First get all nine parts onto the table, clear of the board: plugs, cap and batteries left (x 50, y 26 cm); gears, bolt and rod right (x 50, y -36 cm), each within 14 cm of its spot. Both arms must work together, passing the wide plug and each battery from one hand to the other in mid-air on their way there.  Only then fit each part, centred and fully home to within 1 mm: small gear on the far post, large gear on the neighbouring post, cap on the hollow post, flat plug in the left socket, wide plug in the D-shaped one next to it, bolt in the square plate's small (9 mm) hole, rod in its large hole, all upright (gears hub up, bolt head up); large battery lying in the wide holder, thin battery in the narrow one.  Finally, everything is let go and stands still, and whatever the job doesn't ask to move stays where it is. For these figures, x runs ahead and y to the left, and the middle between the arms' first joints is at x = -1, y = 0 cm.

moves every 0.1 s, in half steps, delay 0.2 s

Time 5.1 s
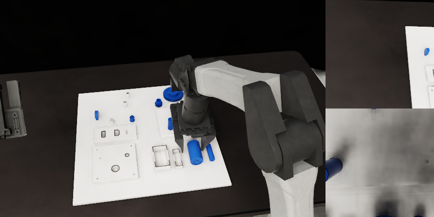C545 R523671380498598520599500511050 L425624353488568573599500516073

hold
hold
hold
hold
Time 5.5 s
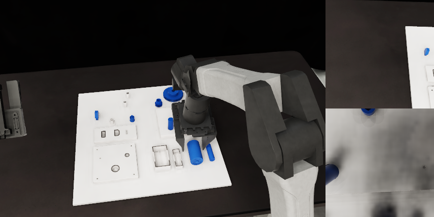C545 R523671381498598522599500510050 L425624353488568573599500516073

R500500500500500500460
R500500500500502500460
R500500500500502500464
R498500500500502502471
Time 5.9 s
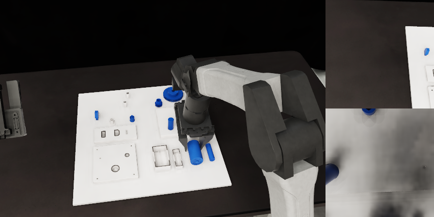C545 R523671381498598522599500511033 L425624353488568573599500516073

R498500500500502502471
R498500500500500500471
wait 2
R500494500
R500488500
R500472500 L533510498506512499500
R500456500 L566520496513526496500
R495422495500510500490 L595532494519536496493
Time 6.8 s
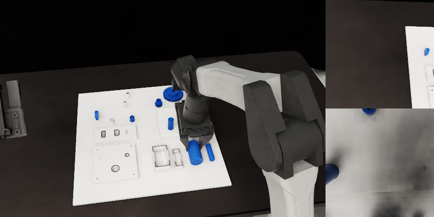C545 R523671381498598522599500511030 L425624353488567573599500516073

R489392492500518500490 L608548490518542493493
R481396482500530500490 L609552494518542493494
R479410472500540500490 L606548498520542494500
R476432457498546498490 L606544500522542492494
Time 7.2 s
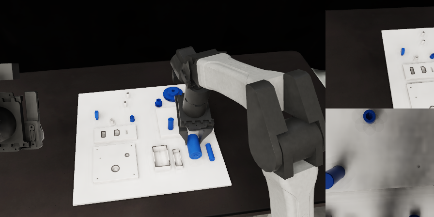C545 R522665383498598522600501506030 L438626351501560580600498501065

R472438452498548498490 L606540500524542492500
R471436460502550498490 L606538498524542492494
R469432468506552499490 L606538498523542494500
R470430474510552500490 L605538495523542494495
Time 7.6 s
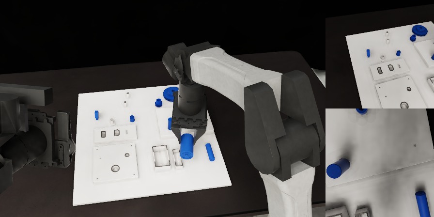C545 R519661379502598518599500489030 L451632350517552584598496482059

R470428474510552500490 L605538495523542494500
R471430472510552500490 L605540492525544495495
R471430472510552500490 L605540492525544495500
R475432473510548500490 L595542494521540496500
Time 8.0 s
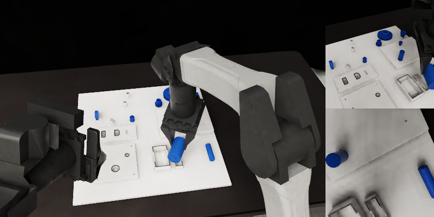C545 R513659374508599515593498464030 L469637349538540583591496460053

R478434475510544500490 L587544494517536497500
R485436481510538500490 L567538492515528499500
R489438484510530500490 L555534490513524498500
R494442489510522500490 L537532489508518501500
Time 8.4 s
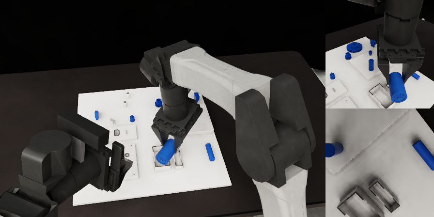C545 R508657370512598514585497447030 L482640349553530579583498445048

R498446489510516500490 L524534490504514503500
R501448492510510500490 L514538488499510504500
R501448494510506500490 L509542485495508505500
R501448494510502500490 L507548483491508506500
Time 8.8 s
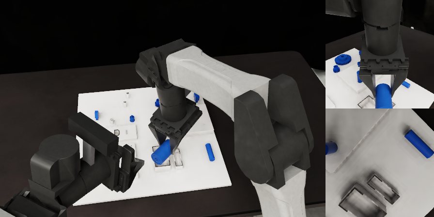C545 R506656369514598512578497437030 L488639349560522577579501439048

R501448494510502502490 L506550481491508506500
R501454496508500501490 L505550483491508506500
R502466498506500501490 L505546483491506506500
R502488498 L504528491493504505500
